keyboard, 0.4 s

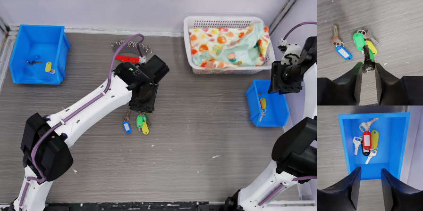R 467 711 396, 7 93 37, 100 -7 -1, 32. L 4 742 319, 14 96 26, 97 -8 -21, 22. Camera 849, 7 91 41, 100 -7 0

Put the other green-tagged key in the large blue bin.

R> a99 r12 s10 k1 e1 j1 L> a85 r51 w44 i6 q2 j1 x6
